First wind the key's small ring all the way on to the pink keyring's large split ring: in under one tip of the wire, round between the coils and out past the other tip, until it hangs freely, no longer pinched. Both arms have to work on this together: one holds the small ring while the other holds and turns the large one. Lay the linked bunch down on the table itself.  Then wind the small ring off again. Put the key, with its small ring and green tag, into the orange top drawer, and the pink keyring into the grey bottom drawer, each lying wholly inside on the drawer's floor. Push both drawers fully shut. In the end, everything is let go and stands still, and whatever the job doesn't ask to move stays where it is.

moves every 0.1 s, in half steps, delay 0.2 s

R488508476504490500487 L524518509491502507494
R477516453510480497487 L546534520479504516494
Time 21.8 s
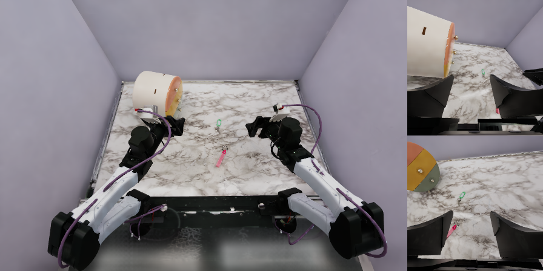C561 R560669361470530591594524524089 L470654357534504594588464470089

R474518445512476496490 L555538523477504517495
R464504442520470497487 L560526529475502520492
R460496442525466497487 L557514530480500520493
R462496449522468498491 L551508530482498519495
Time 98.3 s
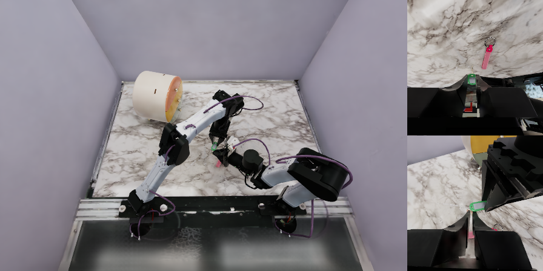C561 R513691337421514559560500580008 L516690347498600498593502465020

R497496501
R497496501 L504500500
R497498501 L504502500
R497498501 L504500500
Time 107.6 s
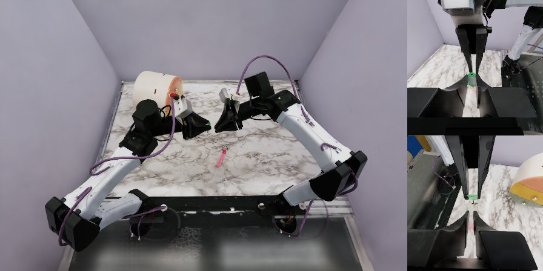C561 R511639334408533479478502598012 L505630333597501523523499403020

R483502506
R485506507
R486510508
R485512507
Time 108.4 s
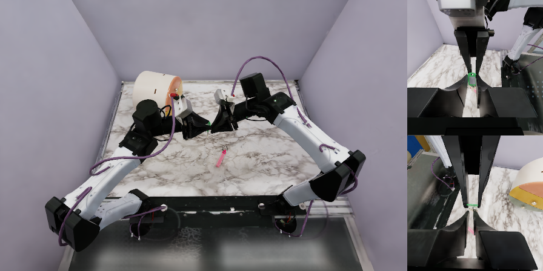C561 R506638333408533478477500597012 L505630333597501523523499403020

R491510507
R495508509
R495508509
R495508507
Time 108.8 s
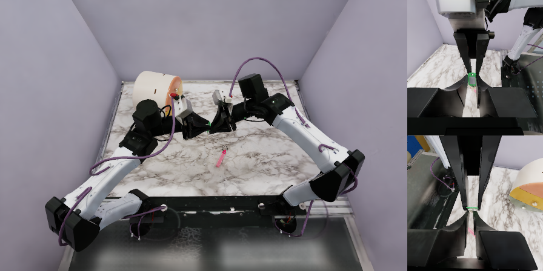C561 R505639333408533479477500597012 L505630333597502523523499403020

R495508507
R495508507
R496508505
R498508506
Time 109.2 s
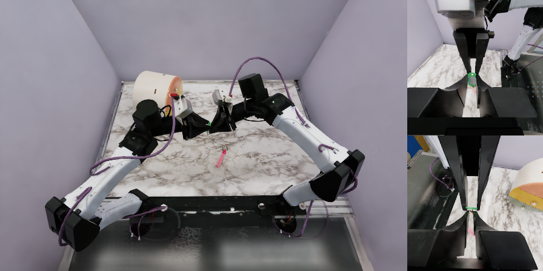C561 R505639334408532479478500597012 L505630333597502523523499403020

R499506502
hold
hold
hold
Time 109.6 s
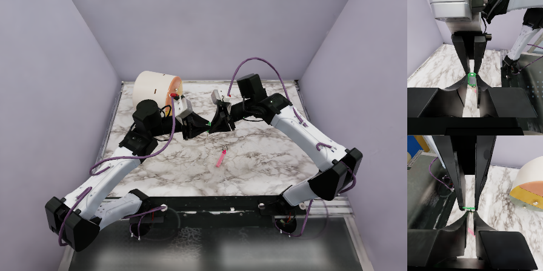C561 R505640334408533479478501598012 L505630333597502523523499403020

R501498498
R501498496
R501498496
R501498496
R501498496
R501496496
R501496496
R501494496
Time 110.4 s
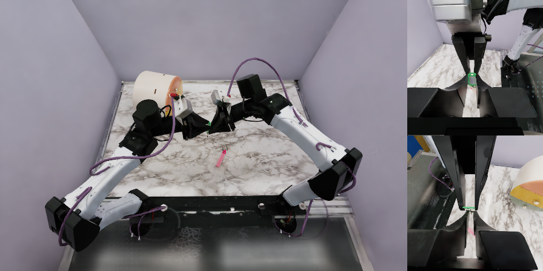C561 R505641334408533479478502598012 L505630333597502523523499403020

R501494498
R501494498
R501494498
R501494498
R501494498
R501496498
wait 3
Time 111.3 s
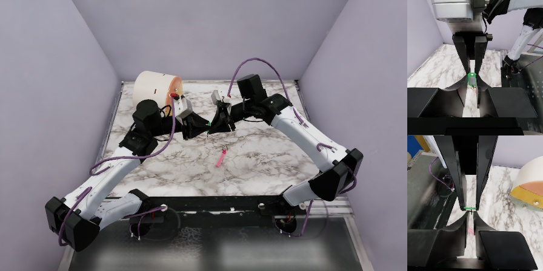C561 R505640334408533479478501598012 L505630333597502523523499403020

hold
hold
R500502500498500499495
R500502500498500499495
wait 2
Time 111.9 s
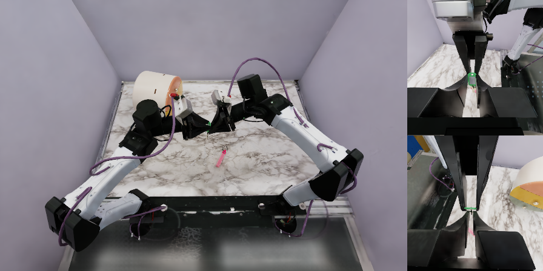C561 R505640334408533479478501598008 L505630333597502523523499403020

hold
hold
R500502500500500500496
hold
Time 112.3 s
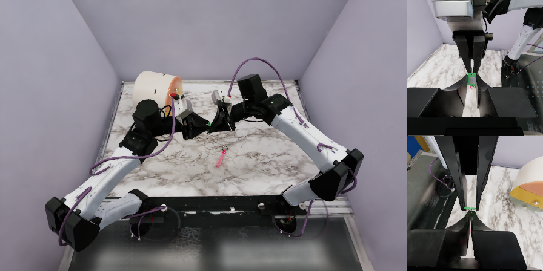C561 R505640334408533479478501598005 L505630333597502523523499403020

hold
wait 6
R502500501498500499514
R502500501498500499507
R500500500498498499506
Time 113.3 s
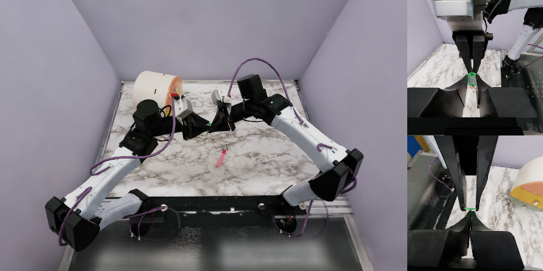C561 R505640334408533479478501598003 L505630333597502523523498403020

hold
hold
hold
hold
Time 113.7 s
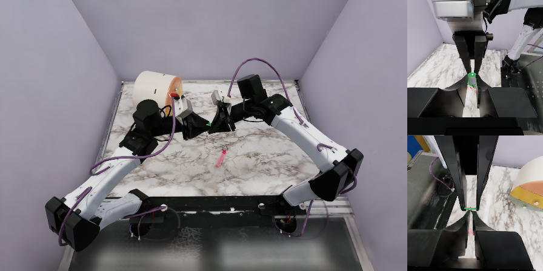C561 R505640334408533479478502598009 L505630333597502523523498403020

R501496503
R500494504
R500494504
R499492502
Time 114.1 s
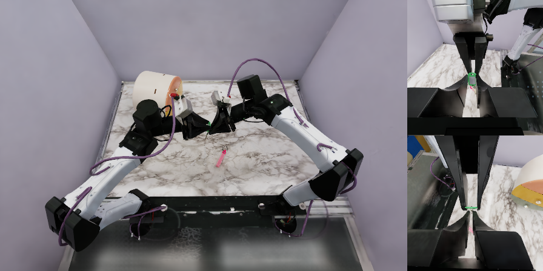C561 R505641333408534478478503597009 L505630333597502523523499403020

R497492501
R497492501
R497492503
R497492503
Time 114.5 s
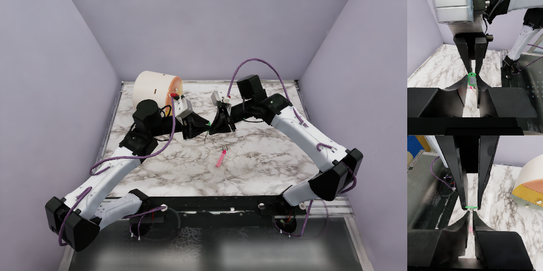C561 R505641333409534478478503597009 L505630333597502523523499403020

R499494502
hold
hold
hold
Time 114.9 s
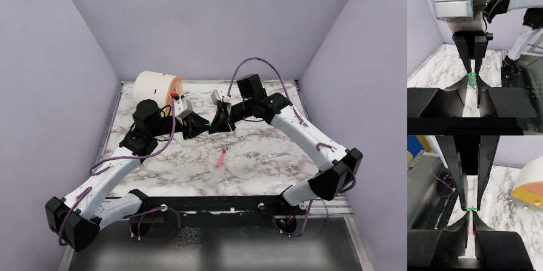C561 R505640333408533477477502597009 L505630333597502523523499403020

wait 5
R497502501
R497502503
hold
hold
hold
hold
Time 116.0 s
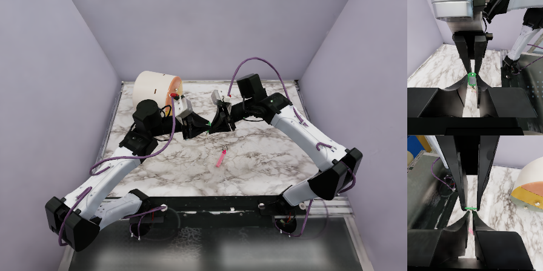C561 R505640333408533477477502597009 L505630333597502523523499403020

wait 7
R500498500502502501495
R500498500502502501495
R500500500502502501495
hold
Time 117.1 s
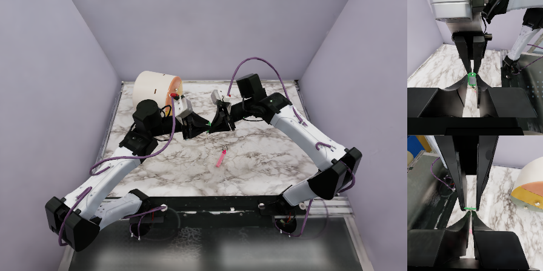C561 R505640334408533477477502597004 L505630333597502523523499403020

hold
hold
R502502501500500500506
hold
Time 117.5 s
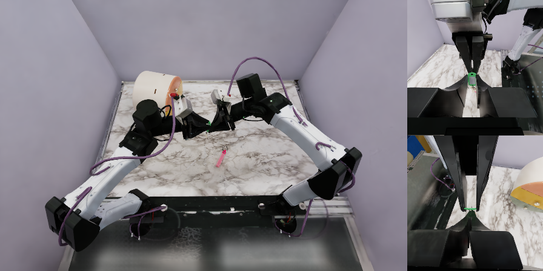C561 R505640334408532477477502597002 L505630334597501523523499403020

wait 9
R501500498500500500490
hold
hold
hold
hold
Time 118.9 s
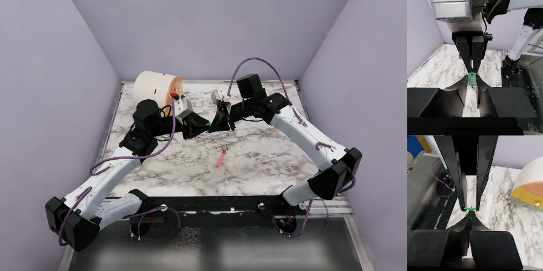C561 R505640334408532477477502597002 L505630333597502523523499403020

L496500499502500494490
L494500498504500489490
L491500496506500479490
L489500496507500471490
L485500494507500464490
L484498496507500460490
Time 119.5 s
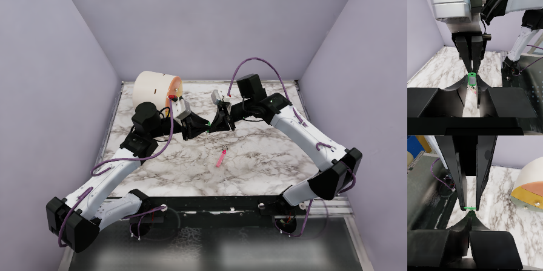C561 R505640334408532477477503597002 L505630333597497523523500403020

L482498495506500457490
L482498495506500457490
L484498496506500457490
L486498497505500459490
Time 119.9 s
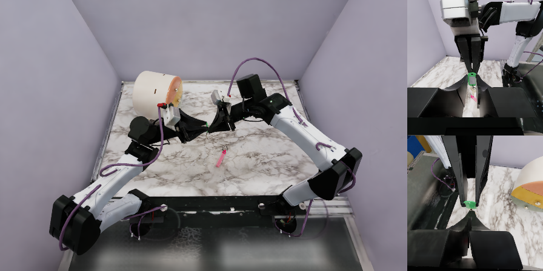C561 R505640334408533477477503597002 L503630332595478522522502403020

L488500498501500468490
L489498500498498478490
L491498501494498487490
L494498500495496492490
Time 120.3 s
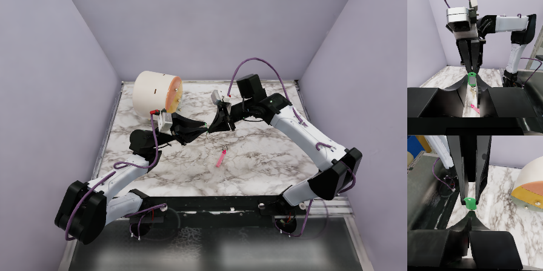C561 R505640334408533477477503597002 L501631332591463519521503402020

L492500503495496492490
L494502504495496492490
L494500504496496494490
L496500505495496496490
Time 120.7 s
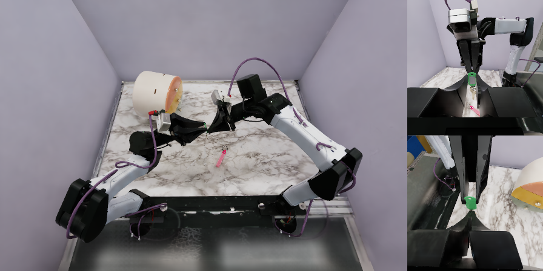C561 R505640333408532477477503597002 L501630332590461519521502402020

L499500504
L499500504
hold
hold
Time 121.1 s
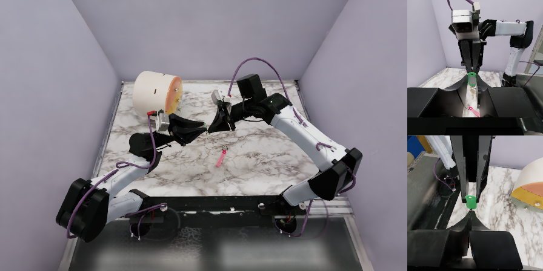C561 R505640333408532477477502597002 L500630332589460520522499402020

hold
hold
hold
hold
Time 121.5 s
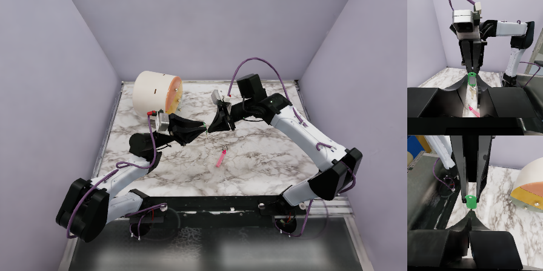C561 R505640334408532478477502597002 L500630332589459521523499403020

hold
L500502500502500501527
L500502500502500501527
L500502500502500501523
hold
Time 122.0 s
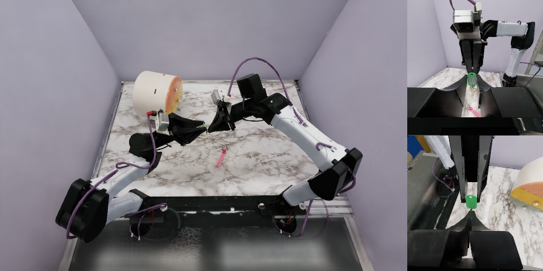C561 R505640334408533478477502597002 L500630332589459522523498403034

hold
hold
hold
hold
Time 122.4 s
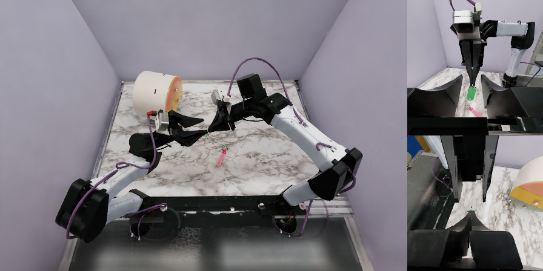C561 R505640334408533478478501597002 L500630332589459522523499403046

hold
hold
hold
hold
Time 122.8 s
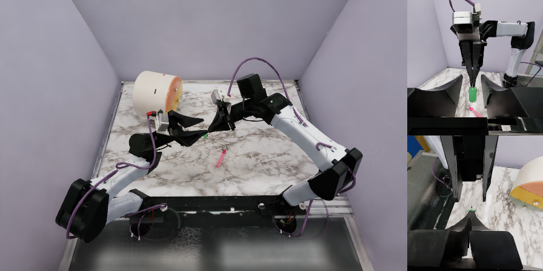C561 R505640334408533478478502597002 L500630332589459521523499403046

hold
hold
hold
hold
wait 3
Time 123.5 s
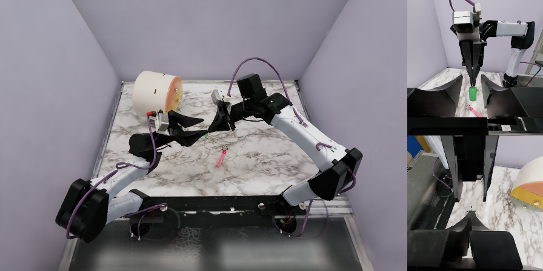C561 R505640334408533478477502597002 L500630332589459521523499403046

hold
L498510499494494515500
L496516499491490529500
R516504502500508500499 L493524495487484540500
R530506505500516500499 L493524495487482546500
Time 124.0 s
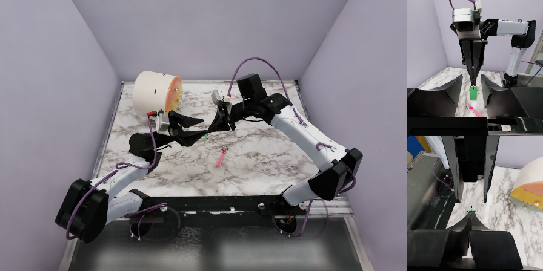C561 R505640334408532478477502597002 L500631332590462523524499403046

R545508506500522500499 L497532503483480551500
R555506506502528501499 L496548509478476554500
R557500509506530500499 L493560512473474554500
R553502512506532500499 L489564511472474556500
